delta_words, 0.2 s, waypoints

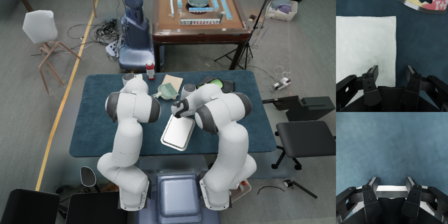R 125 1198 636, -1 100 0, 93 1 -37, 55. L -233 1186 706, 0 100 0, 91 0 41, 54. Camera 1217, 0 88 48, 100 0 0

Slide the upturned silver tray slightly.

R right 30 up 60 near 10 tipaway 2 tipleft 8 open 1 L left 1 up 1 near 1 tipaway 0
